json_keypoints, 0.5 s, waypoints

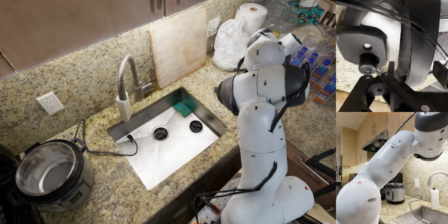R 413 -525 89, 35 24 -90, -54 84 1, 57. Camera 102 296 889, 44 -40 -80, -67 -74 0
{"arm": {"points": [370.7, -553.9, 197.7, 433.8, -557.7, 88.7, 392.1, -492.8, 89.6]}}

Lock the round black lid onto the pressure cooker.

{"arm": {"points": [370.0, -549.8, 197.9, 418.3, -531.1, 89.1, 407.4, -513.7, 89.2]}}
